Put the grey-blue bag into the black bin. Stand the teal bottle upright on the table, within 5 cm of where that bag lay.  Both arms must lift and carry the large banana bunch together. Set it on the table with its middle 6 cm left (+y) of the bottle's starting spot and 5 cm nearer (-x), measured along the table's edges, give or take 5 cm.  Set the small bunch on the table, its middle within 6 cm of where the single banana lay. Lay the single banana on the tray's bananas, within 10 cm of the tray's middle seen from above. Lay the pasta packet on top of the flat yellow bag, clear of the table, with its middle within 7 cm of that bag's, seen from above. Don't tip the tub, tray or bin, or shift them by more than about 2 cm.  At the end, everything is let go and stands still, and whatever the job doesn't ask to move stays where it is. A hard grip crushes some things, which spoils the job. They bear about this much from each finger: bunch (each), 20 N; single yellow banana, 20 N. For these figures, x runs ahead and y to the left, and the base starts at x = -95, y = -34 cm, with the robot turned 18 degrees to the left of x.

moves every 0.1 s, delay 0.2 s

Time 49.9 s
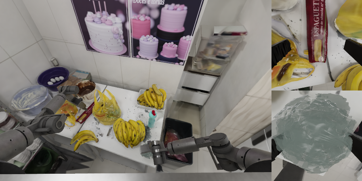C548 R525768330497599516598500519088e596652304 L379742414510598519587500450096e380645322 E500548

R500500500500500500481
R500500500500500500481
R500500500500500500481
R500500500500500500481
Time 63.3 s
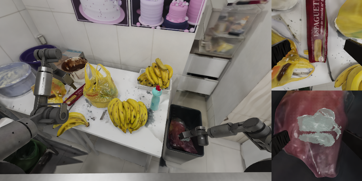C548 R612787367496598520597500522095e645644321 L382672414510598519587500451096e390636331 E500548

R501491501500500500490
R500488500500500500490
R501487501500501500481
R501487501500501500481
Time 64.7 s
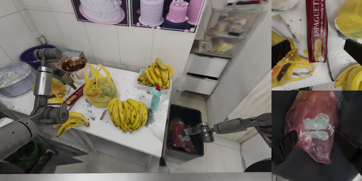C548 R612775367495598520598500522065e657637323 L382672414510598519587500451096e390636331 E500548

R490490495498506505500e512500493
R488485494497508507500e514500491
R485480495496509509500e518500489
R485475498496510509500e520500487
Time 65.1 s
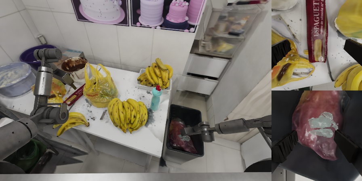C548 R608771364489598517599509512065e662637320 L382672414510598519587500451096e390636331 E500548

R485469501497511510500e522499485
R486462504497511512500e525498483
R489455508497511512500e526497482
R492449512498511512500e526495481
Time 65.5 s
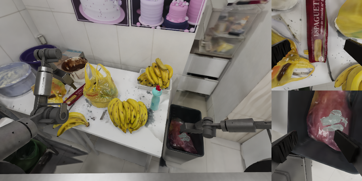C548 R602759364478597514597522498065e670636315 L382672414510598519587500451096e390636331 E500548

R496444515499510513500e527494480
R501439518501508513500e527493479
R505435519502507512500e526493479
R509433519503507511500e524492479
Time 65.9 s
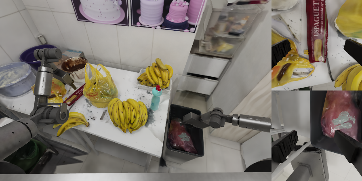C548 R598736370462591516590540483065e681634307 L382672414510598519587500451096e390636331 E500548

R511432518504506511500e523491480
R514432516505504510500e521491481
R516435514505503508500e519491482
R516440511505502507500e516491484
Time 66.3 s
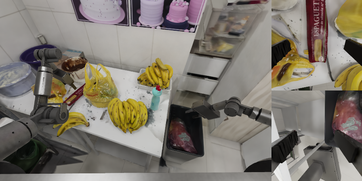C548 R602706378449583524580556477065e692630298 L382672414510598519587500451096e390636331 E500548

R516445508506501506500e515492485
R514452505506501504500e512493487
R511462503505501503500e509494490
R509473502503500502500e507496493
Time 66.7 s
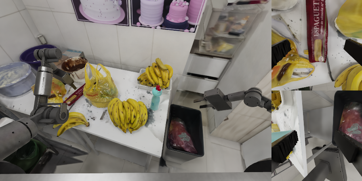C548 R609678382442574533573566481065e699627291 L382672414510598519587500451096e390636331 E500548

R505485501e503498497
R502495500e501499499
hold
hold
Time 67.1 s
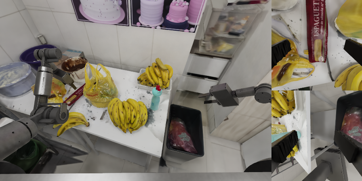C548 R612671383440572535572568483065e701625289 L382672414510598519587500451096e390636331 E500548

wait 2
L501506501499499499500
L502512503
L502513504
L502513503
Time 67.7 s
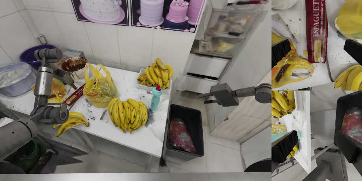C548 R612671383440572535572568483065e701625289 L383674415511598518587499451096e390636331 E500548

L503514503
L503514504
L501509502
L501509502
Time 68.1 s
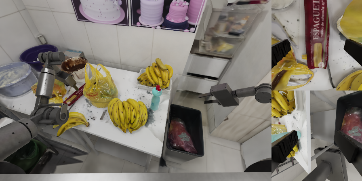C548 R612671383440572535572568482065e701625289 L384679416511598518587500451096e390636331 E500548

L502512503
L503513503
L503514503
L502514503
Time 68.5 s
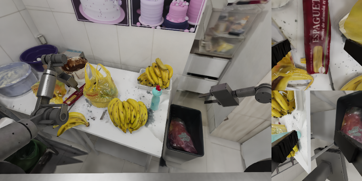C548 R612671383440572535572568482065e701625289 L384684418511598518587499451096e390637330 E500548

L502514504
L502508502
L501508501
L501512502
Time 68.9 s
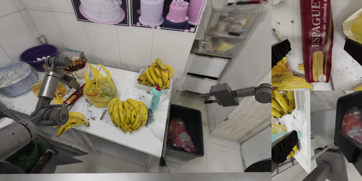C548 R612671383440572535572568482065e701625289 L385689419511598518587499451096e390637330 E500548

L501515502
L501515502
L501514502
L502514502
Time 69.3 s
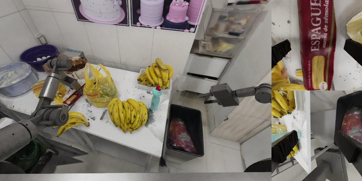C548 R612671383440572535572568482065e701625289 L386694421511598518587499451096e389638329 E500548

L501512501
L500509500
L501507501
L501504500500499500491
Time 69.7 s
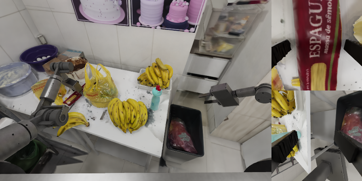C548 R612671383440572535572568482065e701625289 L386699421511598518587499451096e389638329 E500548

L500501500500499500491
L500501500500500500482
L500500500500500500482
L500500500500500500482
